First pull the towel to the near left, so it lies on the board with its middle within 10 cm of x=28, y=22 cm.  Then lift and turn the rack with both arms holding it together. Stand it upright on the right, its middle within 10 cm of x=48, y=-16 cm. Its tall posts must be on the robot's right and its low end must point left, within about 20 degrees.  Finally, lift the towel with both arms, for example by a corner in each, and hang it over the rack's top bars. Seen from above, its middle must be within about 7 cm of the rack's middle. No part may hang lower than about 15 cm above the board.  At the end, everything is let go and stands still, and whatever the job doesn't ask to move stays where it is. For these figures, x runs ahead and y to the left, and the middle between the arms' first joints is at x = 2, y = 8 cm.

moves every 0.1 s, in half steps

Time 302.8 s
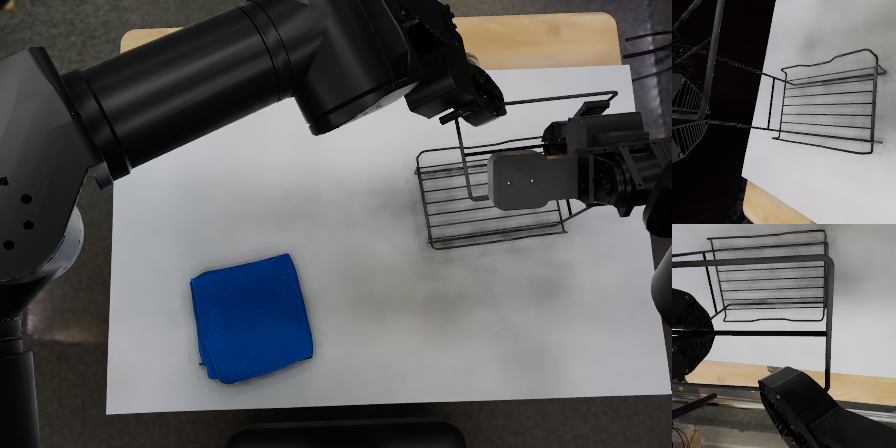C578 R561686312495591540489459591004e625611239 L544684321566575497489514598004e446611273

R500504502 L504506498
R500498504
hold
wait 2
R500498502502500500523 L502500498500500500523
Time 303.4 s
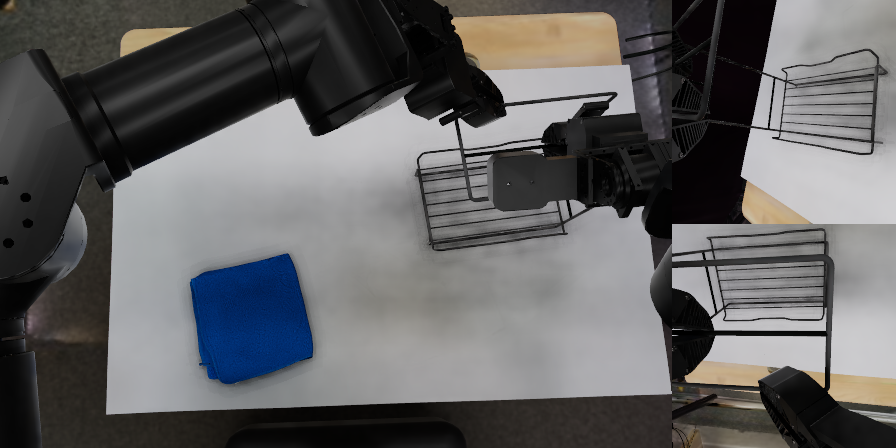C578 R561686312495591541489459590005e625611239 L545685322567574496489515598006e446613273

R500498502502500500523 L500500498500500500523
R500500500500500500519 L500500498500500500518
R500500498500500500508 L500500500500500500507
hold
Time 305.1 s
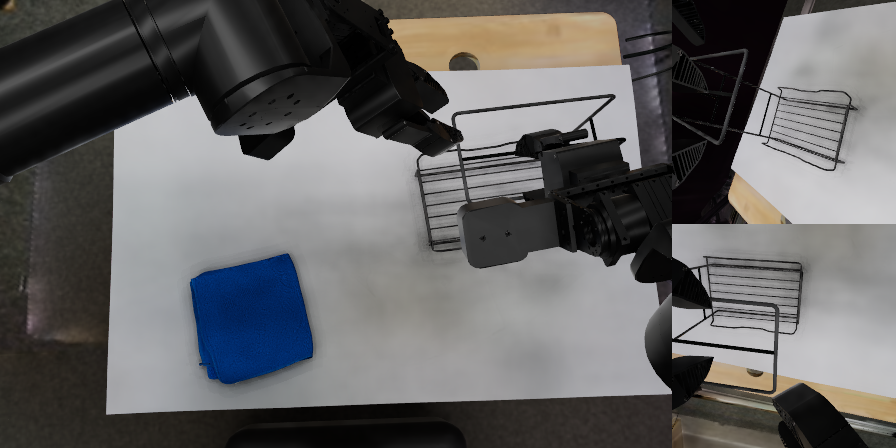C578 R550674301492592539478460589039e624606240 L528672313565576499476522595039e428605270

R446502471498470496500 L444504459488478505500
R448508471496472496500 L444506461488478505500
R448512471498472496500 L442514459486478505500
R447514473498472496500 L442516461488478505500
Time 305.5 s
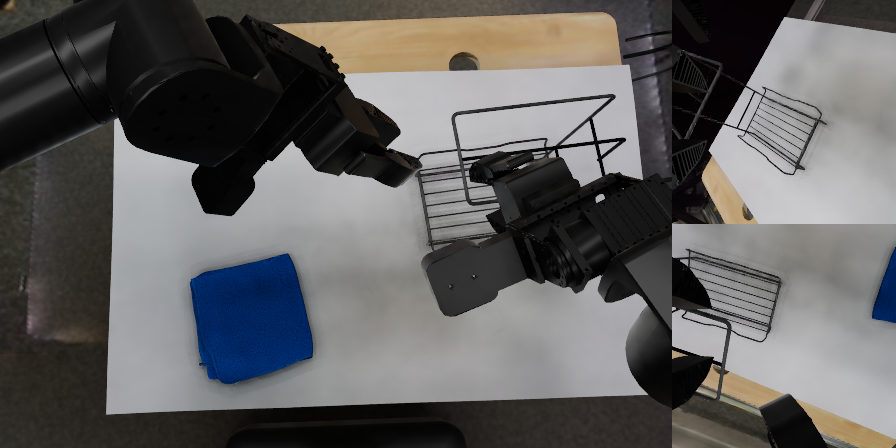C578 R539675295487593535459462583039e621604244 L517673305562579503459529587039e416607266

R449520473498472496500e473484529 L442520461488478505500
R449522475498472496500e473484529 L444522459488478505500
R453522476498474496500 L444526461488478505500e446528471
R453524478500474496500 L444528461488478505500e446530469
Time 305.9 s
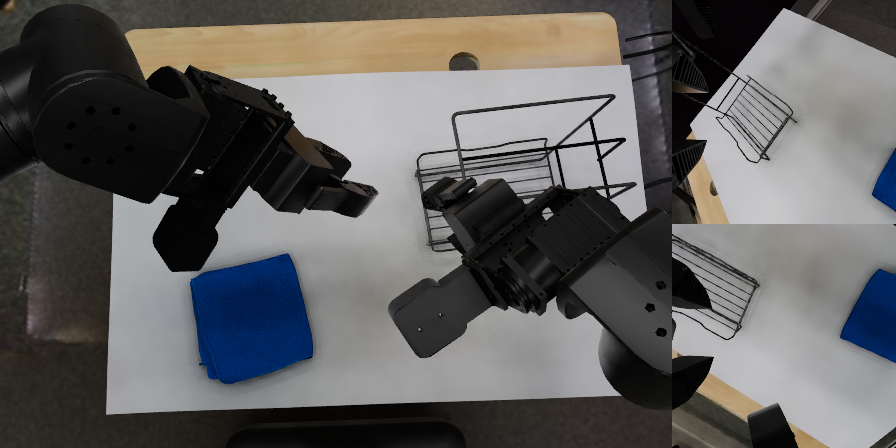C578 R527680289482593531440465572039e615601250 L503677297558581507442535574039e403611259

R453532476500472498500 L446528459486476505500
R453534476498472498500 L446528461488476505500
R457536476498474496500 L446534461488478503500
R455534478500472498500 L448536459488476503500
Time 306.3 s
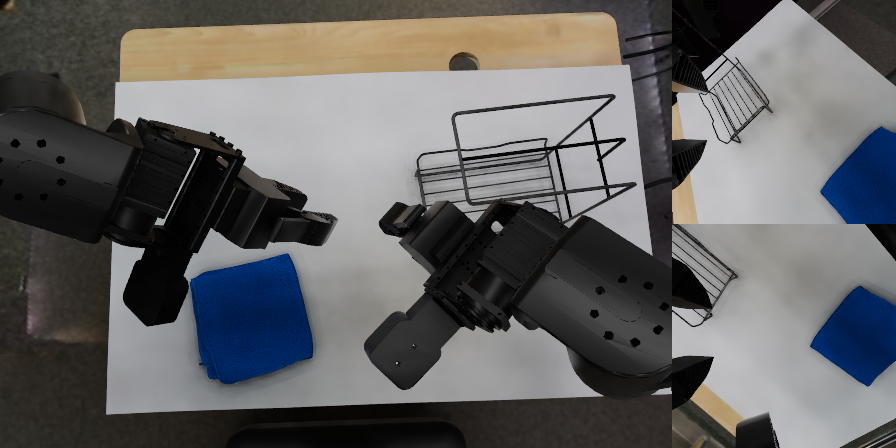C578 R518685285478593528428465560039e610602256 L494682290555583510431538561039e393614252

R457538478500472498500 L448538461488476505500
R459540480500474498500 L448538459488476503500
R459542480500472498500 L448540461490476502500e455532442
R461542482500472500500 L450542460490476502500e459534442
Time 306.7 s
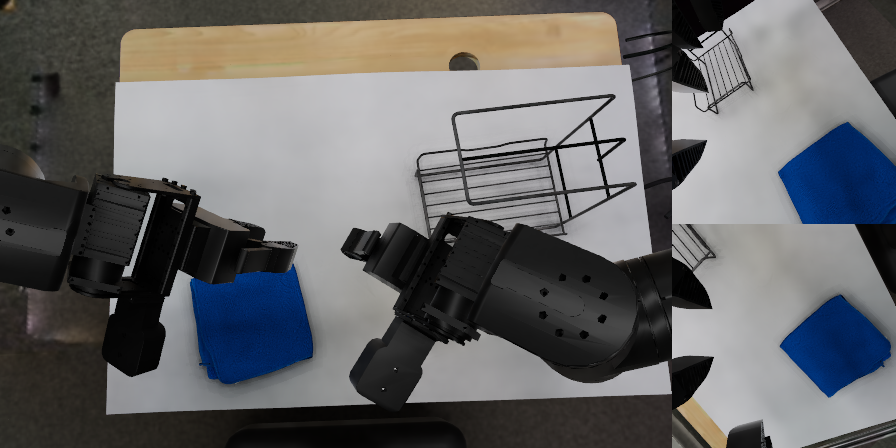C578 R507693280472593523416465541039e602603262 L481690282550586514419540542039e383620240

R463544482502474500500 L456540462490476501500
R465546482502474498500 L454542462490474501500
R465550482500472498500 L454546462490474502500
R467550486502474500500 L454550462490476502500
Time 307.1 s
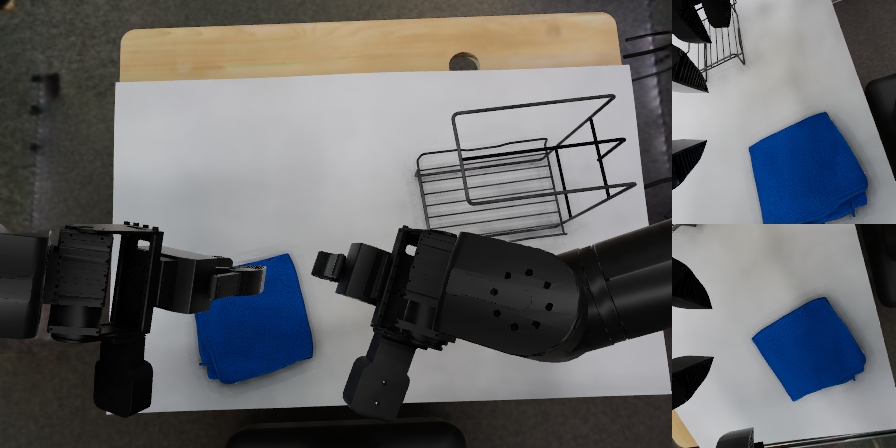C578 R499702277467593519410464522039e595605267 L472699276546587518412542524039e376624227

R471552487502474500500 L456550464490476501500
R471554485502474500500 L458552464490474501500
R473554489504474502500 L460554466490474501500
R473556487504474502500 L462556466490474501500
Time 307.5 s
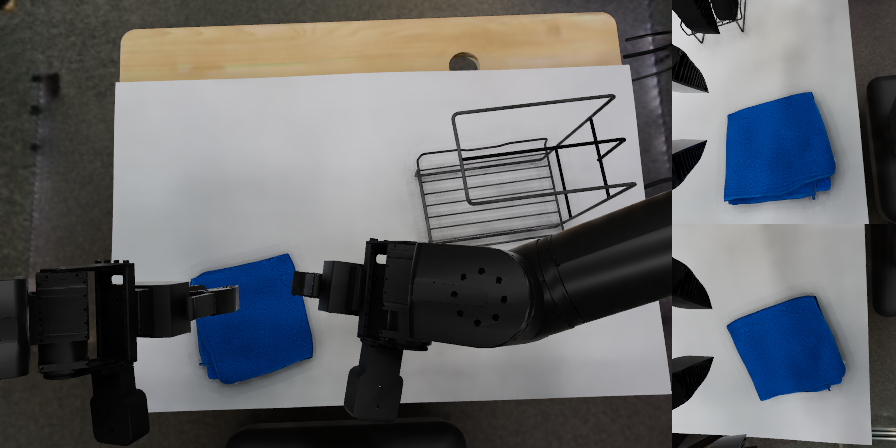C578 R492712274462591515408461503039e587609271 L463709271542588522409542504039e373626216

R477558489504474500500 L464558468490474501500
R479558489504474500500 L466560468490476501500
R484558493504476502500 L468562470492474498500
R486560493504478502500 L471564471492474498500
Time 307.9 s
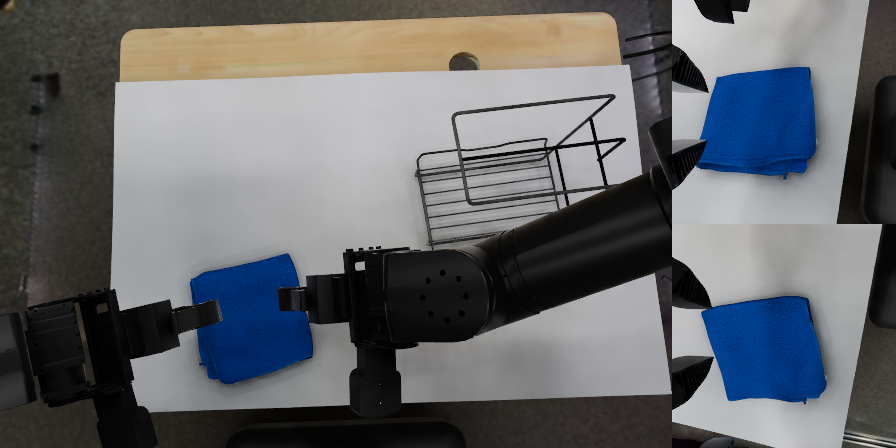C578 R487722273458590511410460486039e580613274 L456719267539589525410542487039e371627209

R490558495502486500500 L477562473494486500500
R494550496500494498500 L483554481
R496540498500496498500 L485546487
R498524498 L492528492
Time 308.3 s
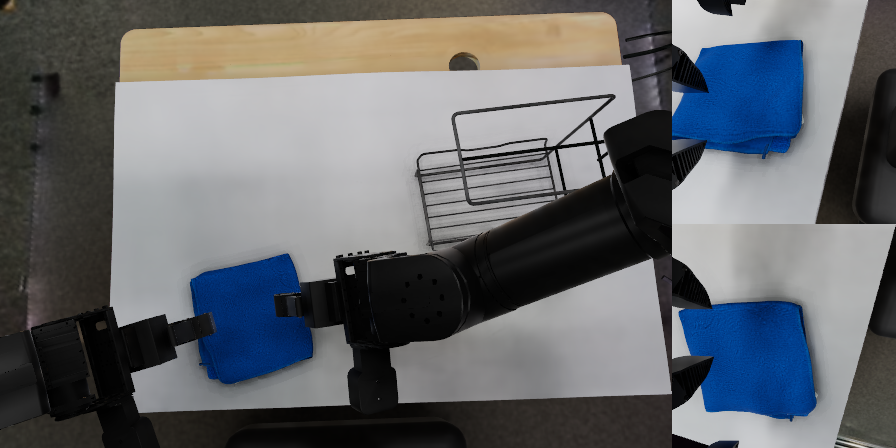C578 R485732272457590509411460479039e575619276 L453730263537589525411542480039e371629208

R500520498e506526498 L496522494
R500520498e508530498 L498524496
R500520498 L496526494
R500516500 L496520496
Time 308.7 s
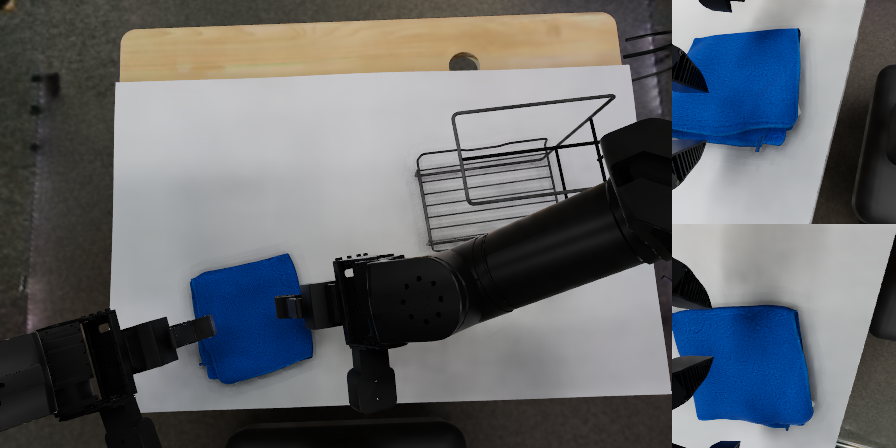C578 R485735272458590509411460479039e575623275 L452734263537589525411542480039e372630210

R500514500 L498516496
R500512498 L498514498
R500512500 L498514496
R500512500e508520496 L498514498
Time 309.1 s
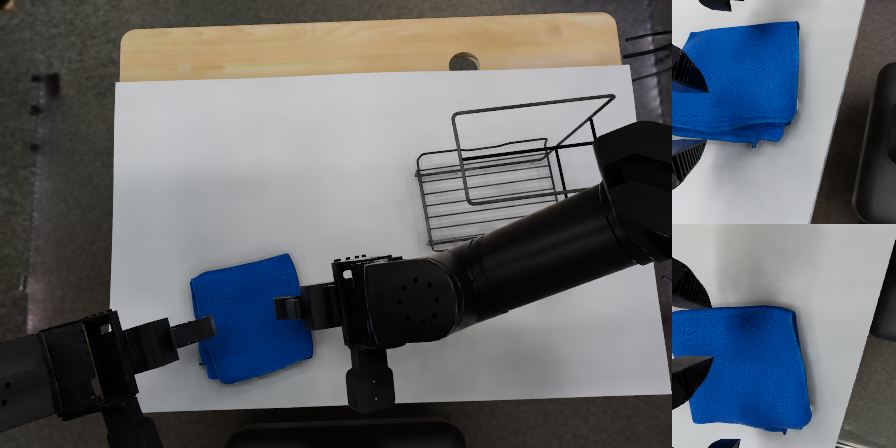C578 R484737271457590508411460479039e574625275 L452736263537589525411542480039e372631211

R502512500e510522496 L498514496
R500508500 L498510498e502510496
L498506496
L498504498
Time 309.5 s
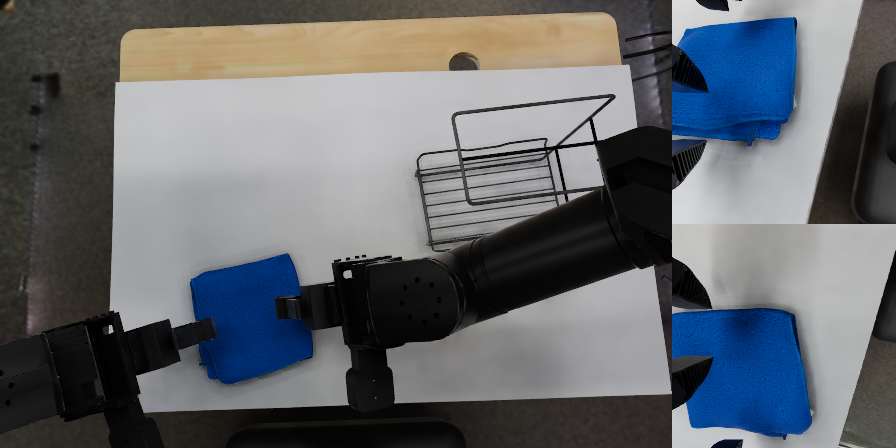C578 R484739272458590509411460479039e576627275 L452738262537589525412542480039e372632210

hold
hold
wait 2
R502510500 L500504502
R502518500 L498506506
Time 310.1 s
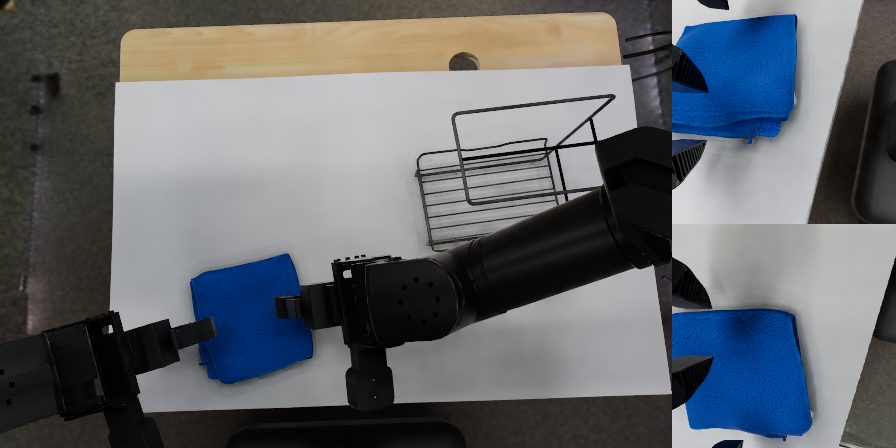C578 R484740272458590509411460479039e575628275 L451739263537590525411542480039e372632211

R504522500500502500500 L498514508
R502518500 L498518506
R502514500 L500518504
R500508500e510516496 L500512500
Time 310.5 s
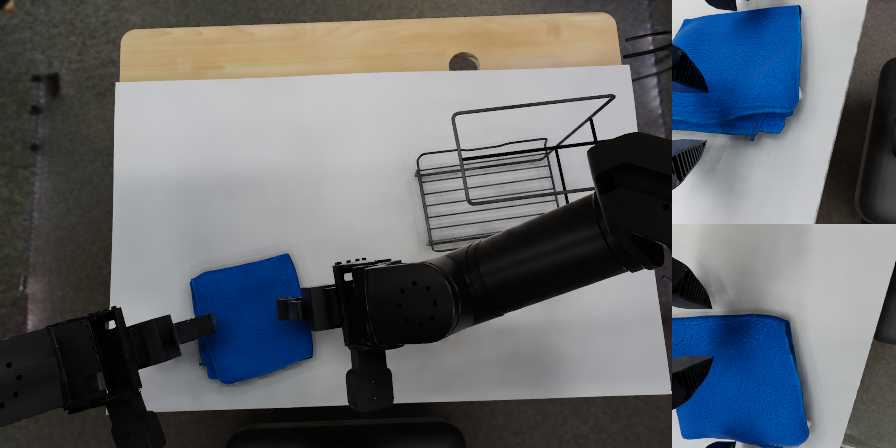C578 R485743271458590509411460479039e575630275 L451741264537590525411542480039e373634212

R502508502e512518493 L500510500
R502508502 L500510498
R500506502 L500512498
R500506502 L500512498498502500500
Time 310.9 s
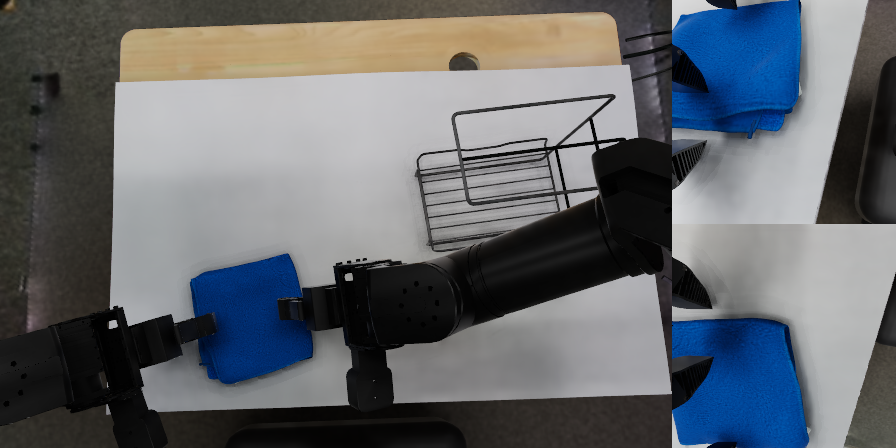C578 R485744272458590509411460480039e576633274 L451743264537590525411542481039e373635213

R500508500 L500512498
R500508500 L500510498
R502504498500502500460 L500506498500500500461
R502502500500502500460e508508496 L500504498500500500461
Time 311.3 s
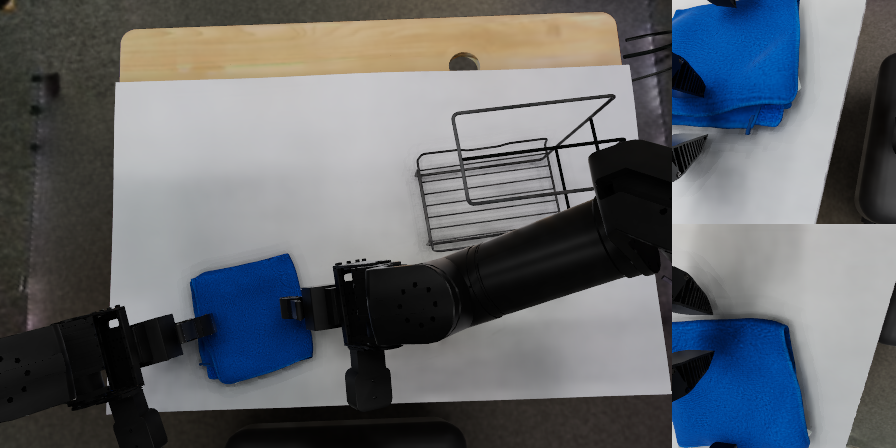C578 R485745272458590509411460480030e576634274 L451745264537590524411542481029e374635214

R502500498500500500471 L502502498500500500471
R500500500498500502490 L502500498500500500490
R500500500498500500491 L502500498500500500492
R500500500500500500491 L502500498500500500492
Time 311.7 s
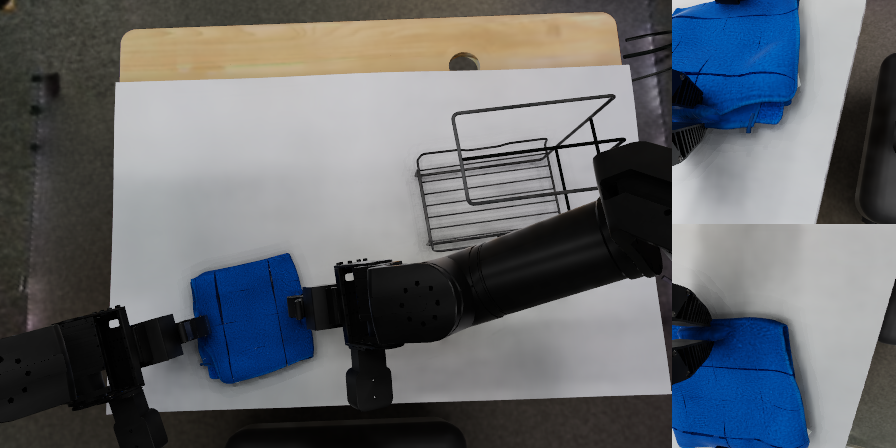C578 R485745272457590509411460480009e577634273 L451745264537590524411542481009e374635214

R500500500500500500491 L502500498500500500492
hold
hold
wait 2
R498486498 L504484500
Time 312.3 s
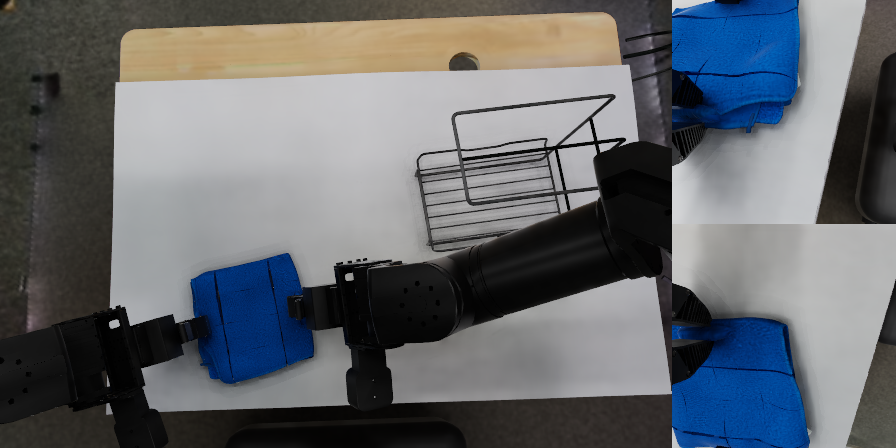C578 R485745272458590509411460480009e577634273 L451745264536590524411541481009e374635214

R494470498 L506470500
R494442502 L508444506
R496422506 L509426512
R501410510 L511410515
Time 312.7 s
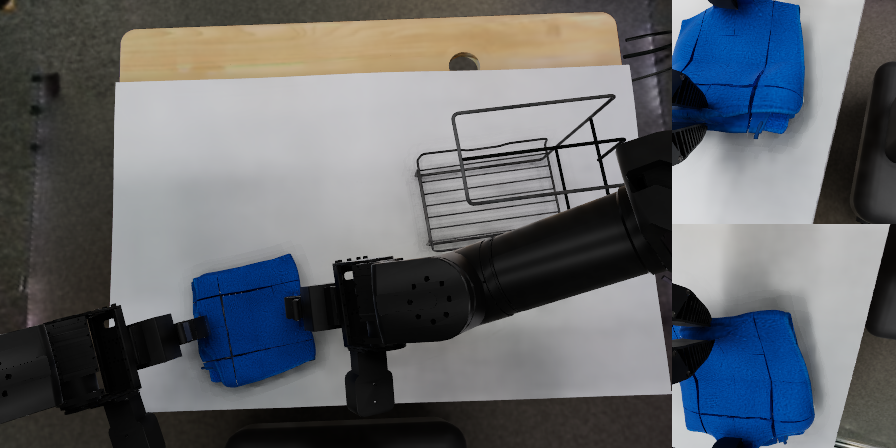C578 R485734271458590508410460481009e580627273 L453733263536590523411541480009e372631211

R505404512 L511402515
R511400513 L515400517504502498492
R515400513504502502492 L517402519
R519402517 L521404521504502496492
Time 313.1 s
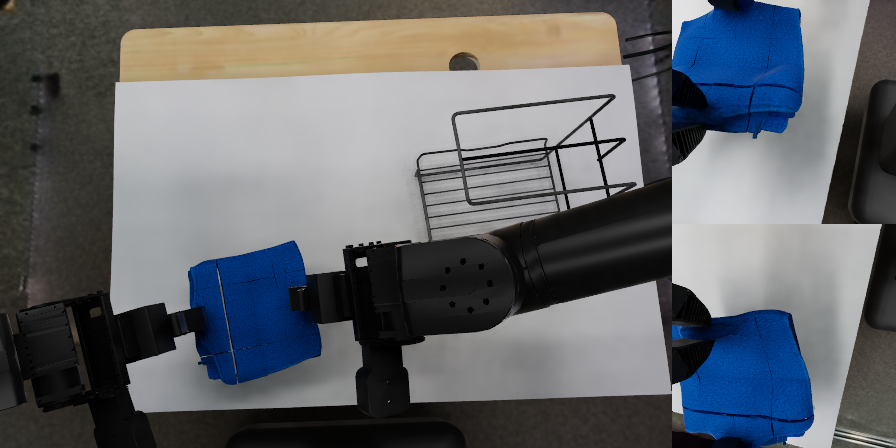C578 R488715272458590509410460482009e589616271 L456714265538590523411542481009e371626207

R523404517 L525404523504502496492
R529406523 L529406527
R533408522502502500492 L535408528506502498492
R539412526 L544412532506502498492
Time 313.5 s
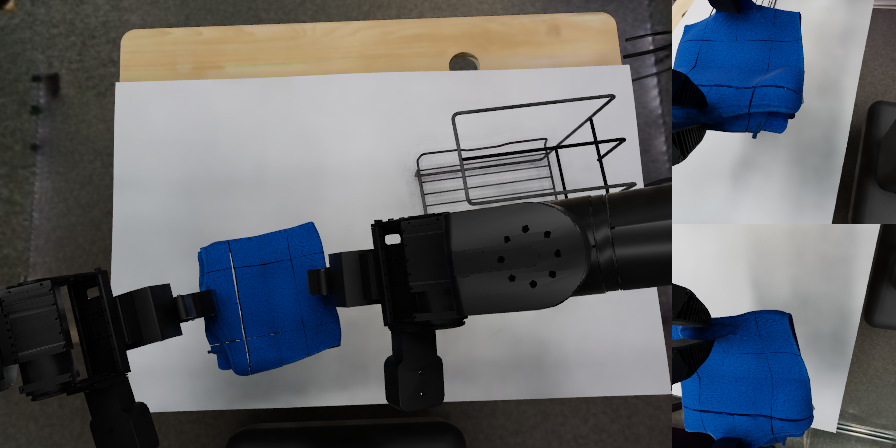C578 R495697275458590509410460483009e599605265 L463697269540589523412544482009e371624210

R543414528 L546416534504502498492
R548422530504502502492 L550420536504502498492
R550428530 L550426536506502498492e517514557
R552438529 L552436533506502498492e519520557
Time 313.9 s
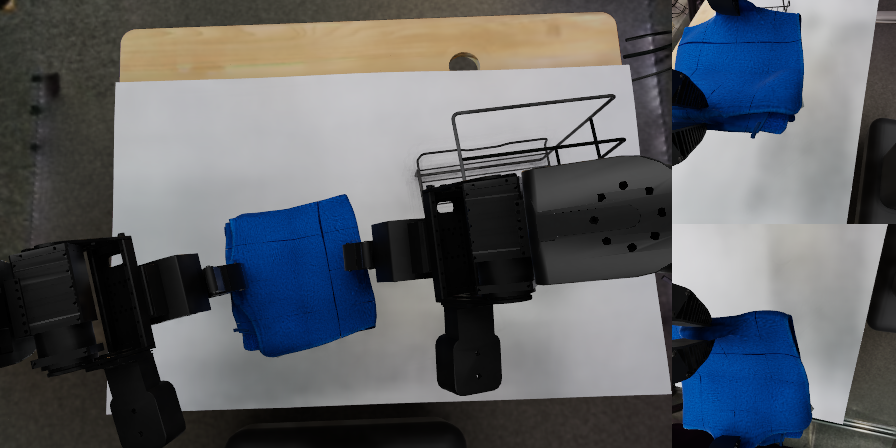C578 R505682280458590509410459483009e609599256 L474682274541588523412545485009e374624221

R550446530502502500492 L550448532
R550452530 L550452534502500496492
R552456529 L550452536
R554460531502504500492 L552458535
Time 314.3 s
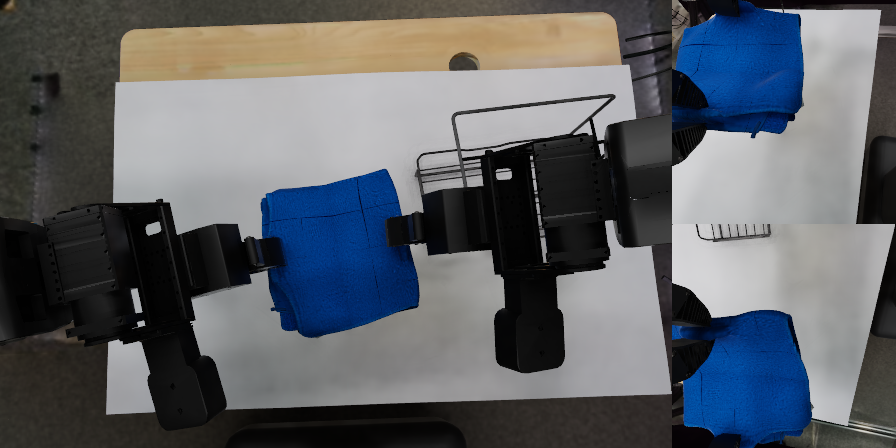C578 R516673285458590510410460483009e616597248 L484673279543587523413547485009e380626233

R556462531 L554460535502500498492
R558466531 L556464535
R560468533 L556466537504500498492
R560474533502504500492 L558468537e549514558
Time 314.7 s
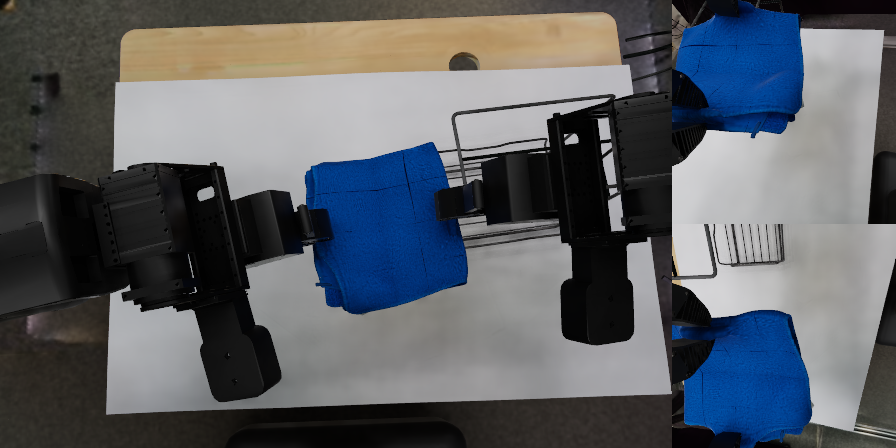C578 R527667290458590510410460484009e620598242 L496667285544587523413547486009e389627246

R562476533 L558472537502500498492e553516555
R564480533 L562478537
R564482535 L560480539502500496492
R564486535500504500492 L560484539
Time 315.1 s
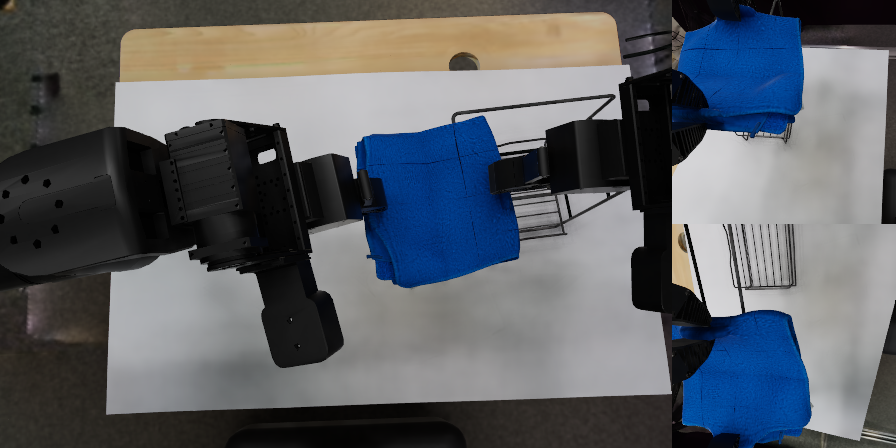C578 R539664295458590511410460485009e623599239 L508663290546586522414549488009e399629256

R564488535 L558488537
R566494533 L560492537
R566496533 L560494537500500498492e562510533
R566500533502504500492 L560500537e562514529
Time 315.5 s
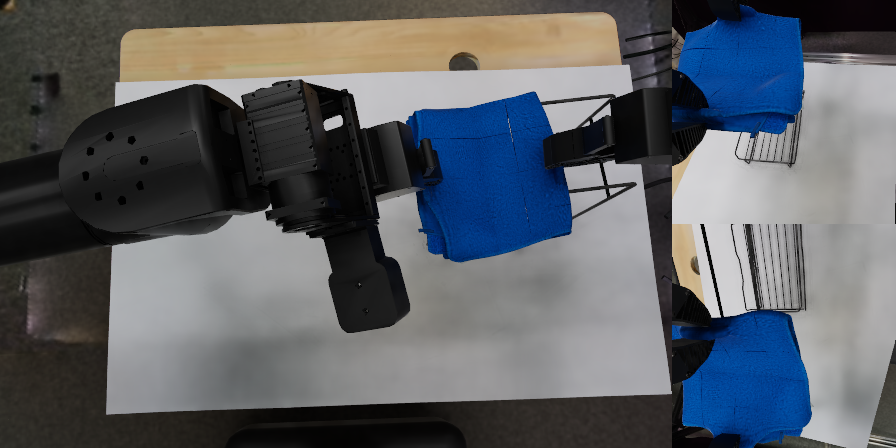C578 R553662302458590511410460486009e624600238 L522662297547585522414550489009e412629264

R566504533 L562504537
R564512533 L560510535
R562516533 L558516535
R535510520 L533508522
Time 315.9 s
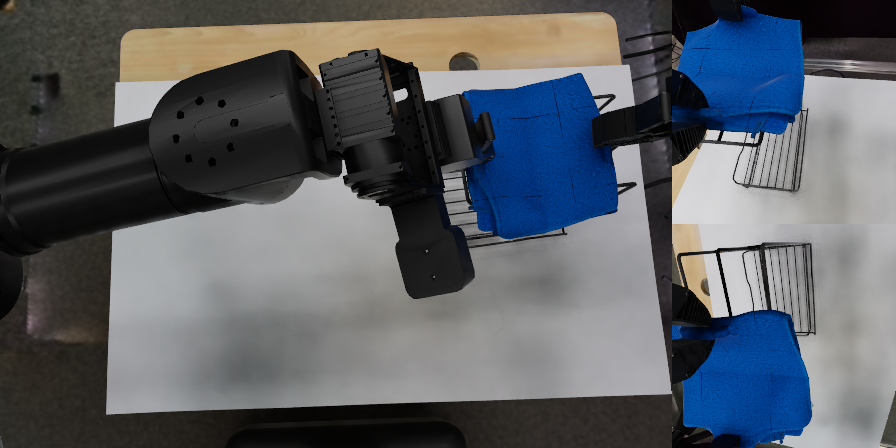C578 R566665308458590512409460487009e623601239 L534665303547585522414550488009e424631269

R529514515 L525514519
R531522516 L527522521
R533524516 L527526519
R516512509 L513516511
